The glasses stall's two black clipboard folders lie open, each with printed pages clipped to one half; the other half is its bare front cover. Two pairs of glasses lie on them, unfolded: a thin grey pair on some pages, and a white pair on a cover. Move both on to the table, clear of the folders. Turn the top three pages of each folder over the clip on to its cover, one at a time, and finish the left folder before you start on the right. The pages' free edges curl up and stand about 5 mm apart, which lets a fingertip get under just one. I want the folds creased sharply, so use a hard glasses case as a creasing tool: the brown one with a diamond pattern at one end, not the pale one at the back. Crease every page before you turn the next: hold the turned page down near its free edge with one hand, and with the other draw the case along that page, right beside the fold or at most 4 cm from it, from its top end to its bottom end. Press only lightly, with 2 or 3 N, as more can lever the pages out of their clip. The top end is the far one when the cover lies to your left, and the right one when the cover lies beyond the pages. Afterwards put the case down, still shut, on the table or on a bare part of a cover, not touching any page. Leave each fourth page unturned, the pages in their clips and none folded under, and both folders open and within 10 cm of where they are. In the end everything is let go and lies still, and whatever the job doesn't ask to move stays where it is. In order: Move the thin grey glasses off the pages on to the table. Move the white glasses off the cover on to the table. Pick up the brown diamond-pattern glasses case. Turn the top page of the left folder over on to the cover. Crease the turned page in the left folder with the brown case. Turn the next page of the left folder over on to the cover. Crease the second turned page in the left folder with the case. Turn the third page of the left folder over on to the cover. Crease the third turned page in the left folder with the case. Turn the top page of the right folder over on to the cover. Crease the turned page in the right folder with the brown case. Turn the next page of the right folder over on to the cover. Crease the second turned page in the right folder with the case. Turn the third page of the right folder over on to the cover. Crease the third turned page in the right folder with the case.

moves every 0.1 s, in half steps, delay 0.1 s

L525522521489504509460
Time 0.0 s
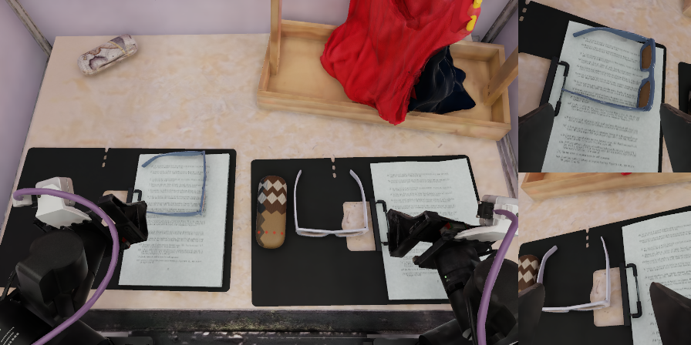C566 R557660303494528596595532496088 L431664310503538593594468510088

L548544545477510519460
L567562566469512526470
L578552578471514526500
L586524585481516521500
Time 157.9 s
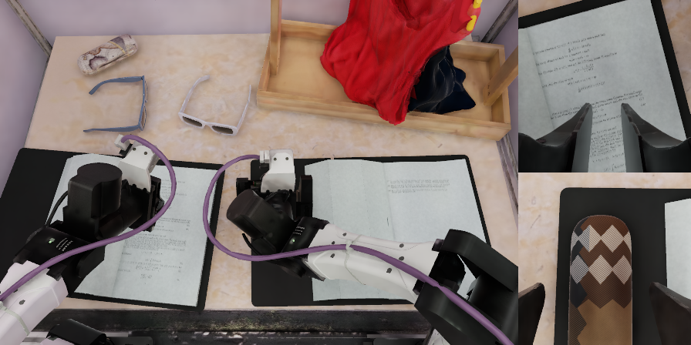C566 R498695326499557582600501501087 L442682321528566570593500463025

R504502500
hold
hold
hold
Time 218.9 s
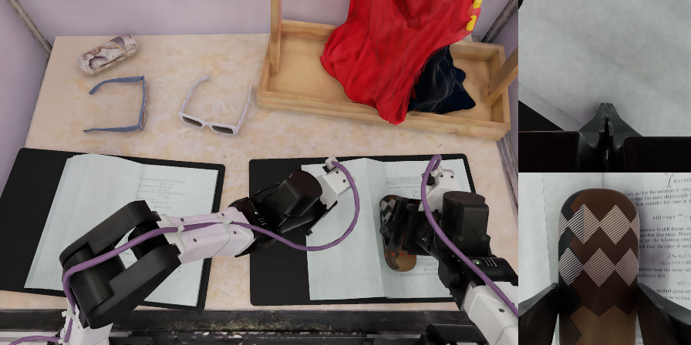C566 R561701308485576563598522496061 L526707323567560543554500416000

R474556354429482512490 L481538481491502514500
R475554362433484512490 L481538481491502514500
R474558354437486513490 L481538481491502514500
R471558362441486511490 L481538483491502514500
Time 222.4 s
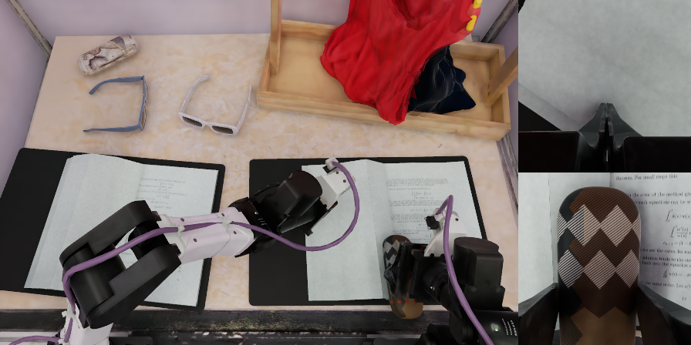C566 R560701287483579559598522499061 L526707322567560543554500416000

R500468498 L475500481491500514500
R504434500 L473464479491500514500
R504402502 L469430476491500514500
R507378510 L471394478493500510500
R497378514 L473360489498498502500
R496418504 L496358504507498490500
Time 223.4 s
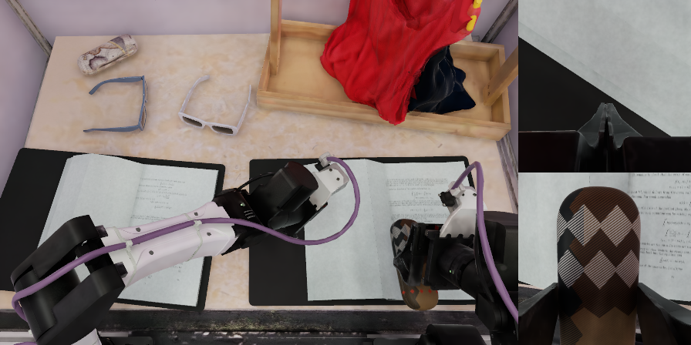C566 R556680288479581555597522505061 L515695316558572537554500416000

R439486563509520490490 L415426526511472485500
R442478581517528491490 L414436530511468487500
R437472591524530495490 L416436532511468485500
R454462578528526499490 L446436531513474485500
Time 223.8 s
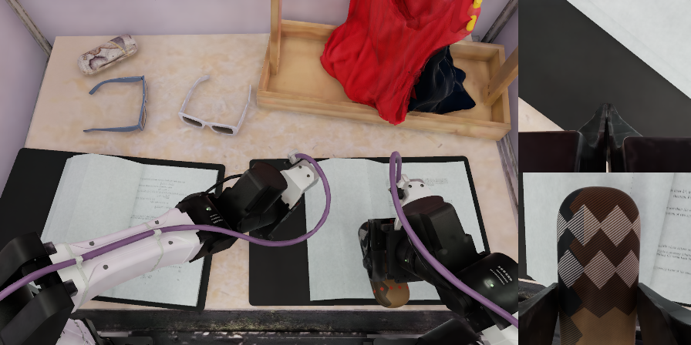C566 R545684291483587547599515509061 L501692315554572542561500421000

R450462577528524501490 L446434531513474483500
R444462579528522501490 L440436531513474483500
R425466584524516499490 L422442528513470485500
R438468571522514501490 L442438529515474485500
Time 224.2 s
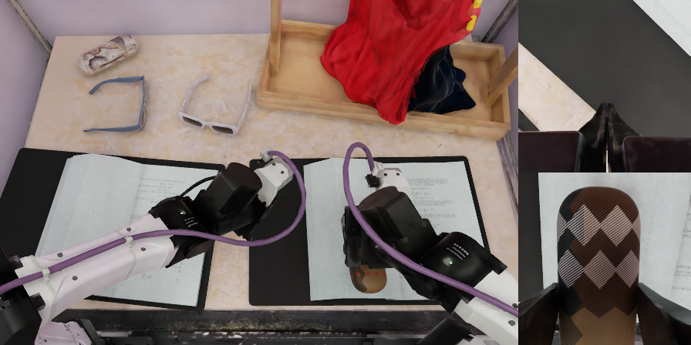C566 R537685297488586550599511505061 L491691316550573547568500427000

R442470569522516501490 L444438529515474485500
R438462571524516501490 L440444529515474485500
R420464578524514501490 L418450528513470487500
R436468567522512501490 L438448527513474487500
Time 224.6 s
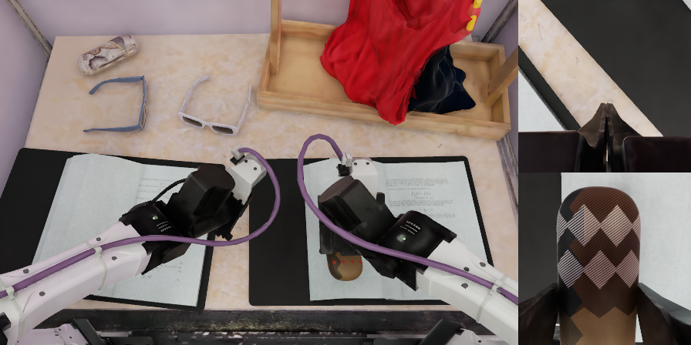C566 R527687303492586550600506504061 L480690317546572552575500433000

R439472563522512501490 L440446527515476487500
R438470565520512499490 L438450527515476489500
R420470574520512499490 L417456524513472489500
R437472563520510501490 L439454523513476489500
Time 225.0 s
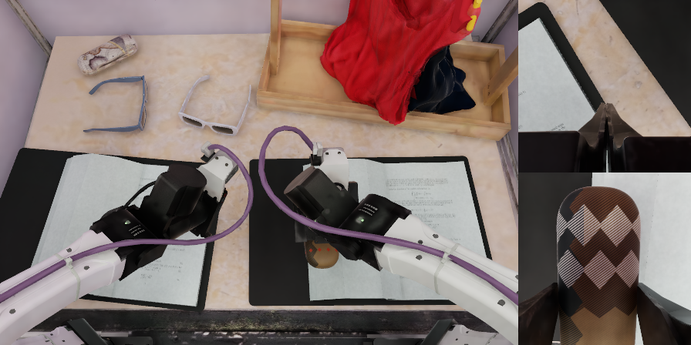C566 R518688309495586551600504504061 L469688318541571557581500441000

R439474559520512499490 L439452523515478489500
R439472559520512499490 L437456521515478491500
R424474568518510497490 L417460520512474493500
R435494559516510495490 L409458519512474493500
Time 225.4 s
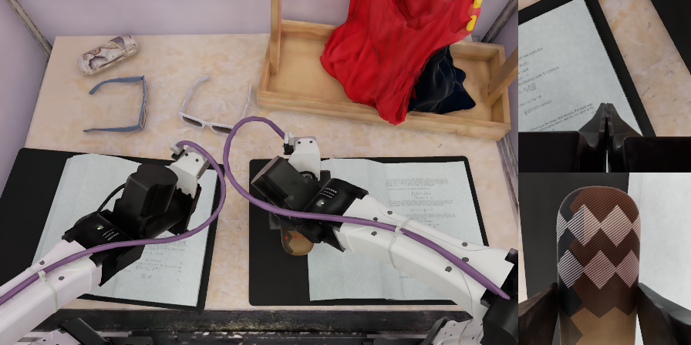C566 R507689316497585552600502503061 L458687319535571562587500451000

R454508546514510495490 L411458519514476493500
R470514536514510497490 L415462518512480493500
R478498533516510499490 L443466513512488495500
R480498533520508503490 L475466513512496495500
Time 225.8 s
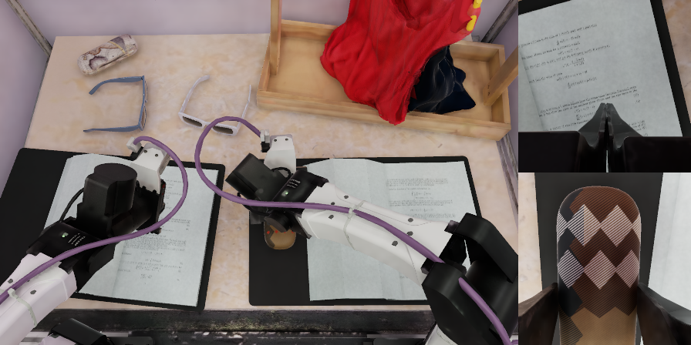C566 R501696319501586551600498503061 L443686320526570566593500464000

R482498531522508505490 L499468512514502495500
R484506529520508505490 L503468512514502495500
R493508522516508501490 L501466514514500495500
R499512518514508499490 L501464516516498495500
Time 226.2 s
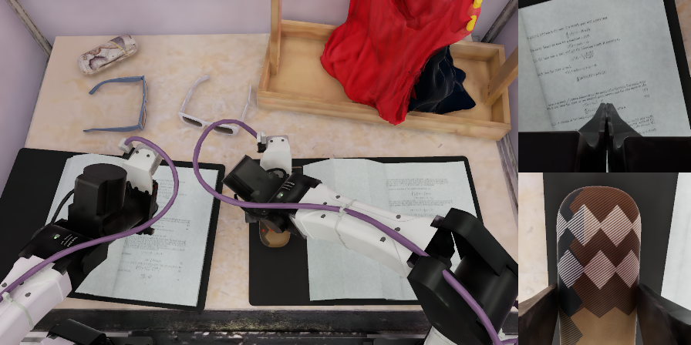C566 R498699321499585553600500502061 L441686319526571566593499464000

R499508516514508499490 L501466516514498495500
R499504516516508501490 L501472516512498497500
R499504516514508501490 L501482514508498498500
R499504516514508501490 L501488512
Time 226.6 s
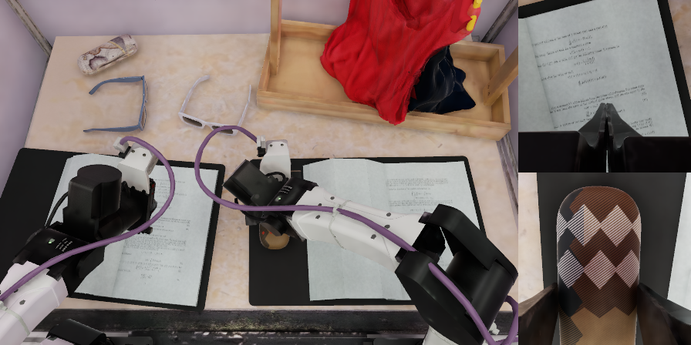C566 R498703321499585553600499502061 L441683320527567569593499464000

R499504516514508499490 L501488510
R499504516514508499490 L500490508
R499504514512508499490 L500492506
R501504512510506499490 L500492506
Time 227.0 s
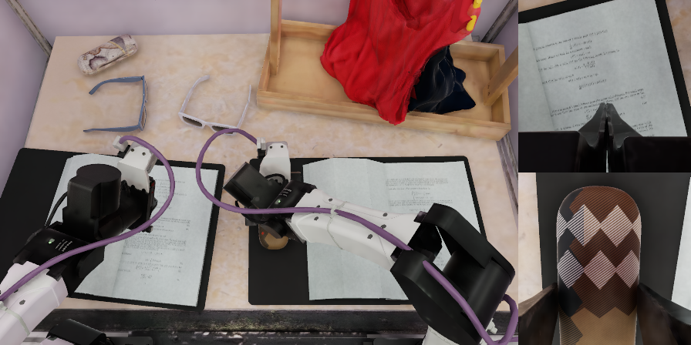C566 R498704322499584554600500502061 L441683321527566570593499464000

R503502510510506499490 L502494506
R504502508508506498490 L500494504
R504502508508506498490
R504500506508506498490
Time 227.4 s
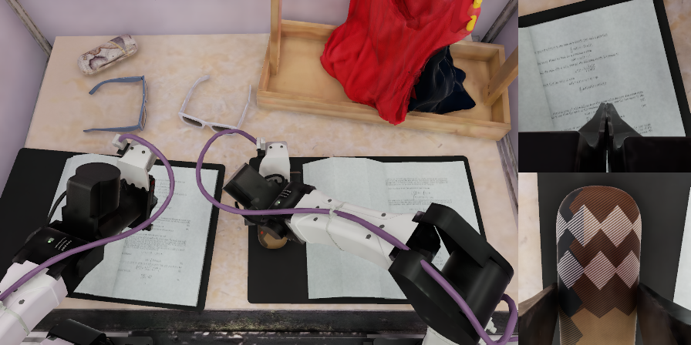C566 R498705323499583556600500502061 L442682321528566570593499464000

R506500506506506498490
R506500506504504498490
R506500506
R506498504
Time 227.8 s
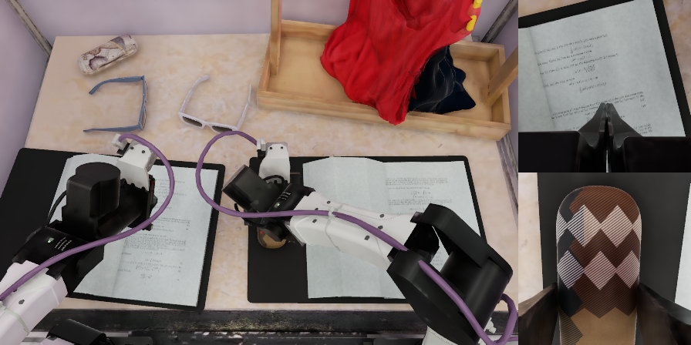C566 R498705323500582557600500500061 L442682321528565570593499464000

R506498502
R504498502
R504498500
R504498500
R504498500
R504498500
hold
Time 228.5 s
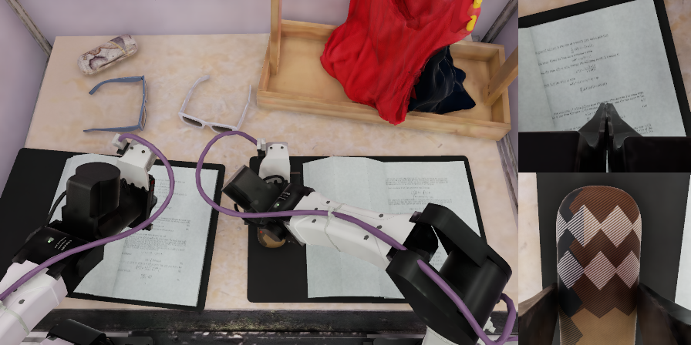C566 R498705323500582558600500500061 L442682322527566570593499464000

hold
hold
R500498498500500500527
R500498498500500498527
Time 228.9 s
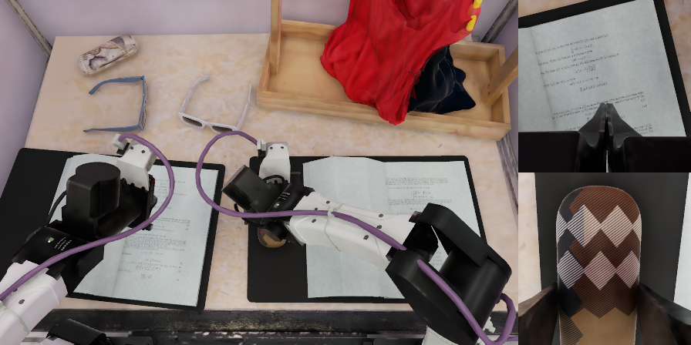C566 R498705323500581558600500500061 L442682322527566570593499464000

R500482500500500500526
R500466500
R498428502
R492388506
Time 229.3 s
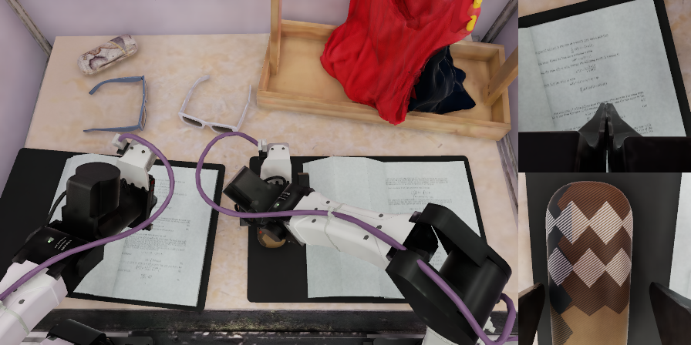C566 R500705322503582557600497499087 L441682321527566570593499464000

R509366513507502510500
R533364512513502515500
R584410508515504517500
R620454510517504517500
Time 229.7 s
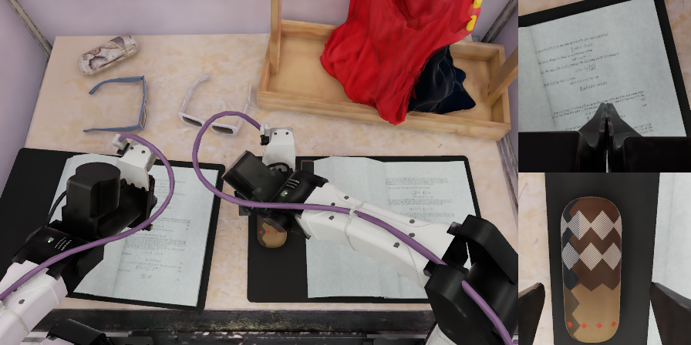C566 R501689324500580560600501498087 L441682321527566570593499464000

R640494509519502517500
R623498519523498523500
R603488529528492530500
R592476537534490534500
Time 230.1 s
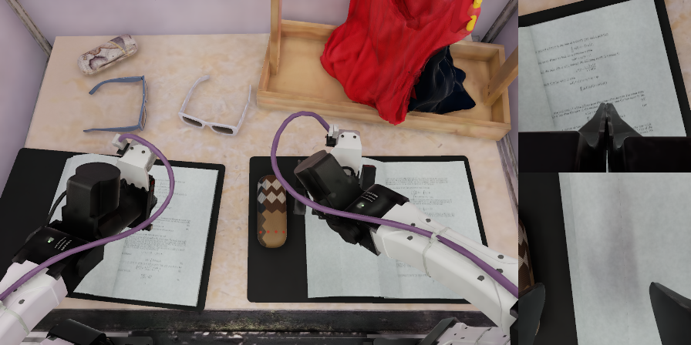C566 R528691323504577563599504488087 L441682321527566570593499464000

R592474541536488534500
R592476539538486532500
R590476541538482530500
R590476539541480528500
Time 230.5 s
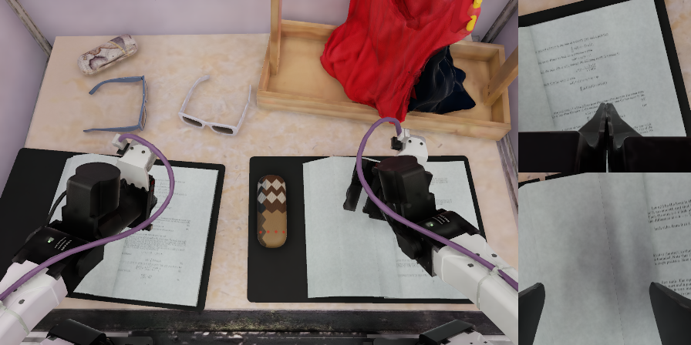C566 R551693324501571570597518481087 L441682321527566570593499464000

R590472541543478526500
R590468543545476524500
R590464543547474521500
R590466543547472519500
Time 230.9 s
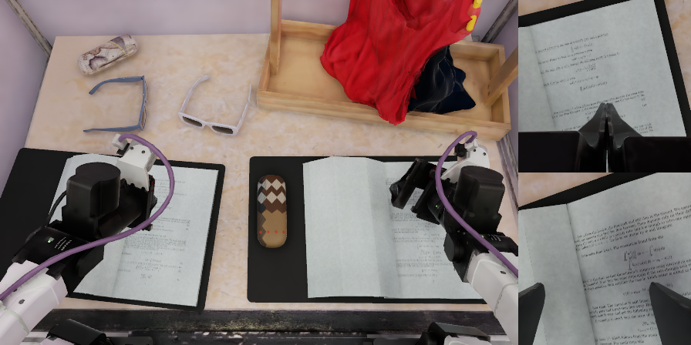C566 R573695326498563578592532476087 L441682321527566570593499464000

R592472539547472517500
R596468539547472517500
R590460543549474513500
R589444551552474507500
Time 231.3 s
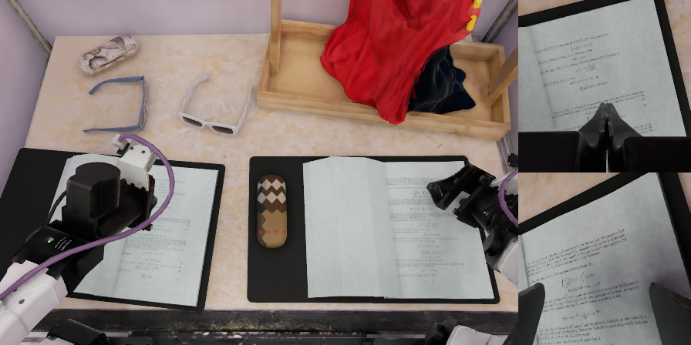C566 R592700327493555583585547476087 L441682321527566570593499464000

R565436550548474499500
R542438540542474494500
R512444531535476490500
R499450526529478489500
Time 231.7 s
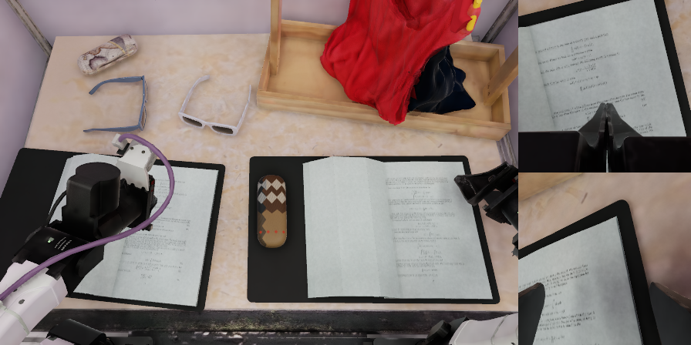C566 R604698331489544589582554483087 L441682321527566570593499464000

R497456522523480489500
R497462520521482491500
R497464518519484491500
R497464518519484491500
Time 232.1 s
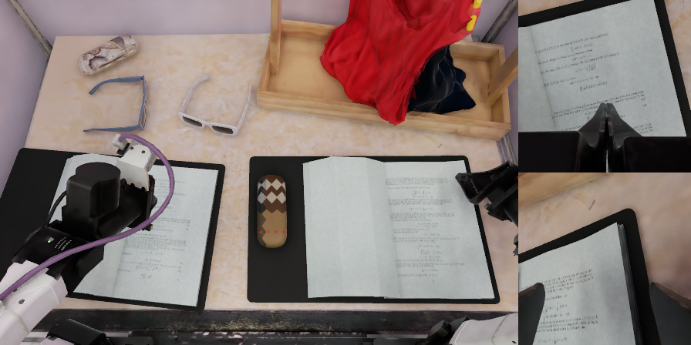C566 R604697332487541590583554487087 L441682321527566570593499464000

R499468516517486491500
R497476510512488495500
R496488504508492498500
R496498500
